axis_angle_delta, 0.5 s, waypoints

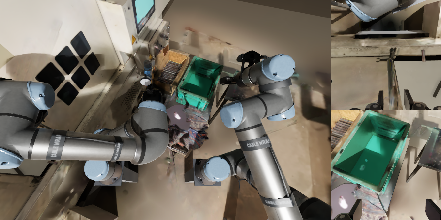R 374 -370 432, 49 -1 -87, -3 -100 0, 87. L 145 484 446, 8 21 -97, -94 35 0, 32. Camera -83 -41 1017, 46 0 -89, 1 -100 0

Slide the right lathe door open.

left position: 1.4 0.1 -2.5; rotation: -0.66 0.75 0.08 0.2; gripper: 3.2
